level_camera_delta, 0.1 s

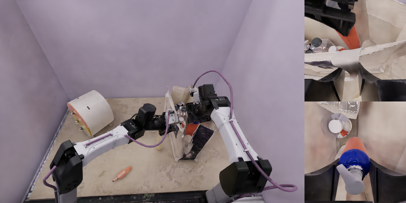R 237 607 456, -6 86 50, 99 -1 15, 54. L 122 603 413, 93 30 22, 15 24 -96, 24. Camera 839, 1 71 70, 100 -2 0

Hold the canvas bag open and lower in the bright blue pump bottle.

R494540500500499500460 L500500500500500500496
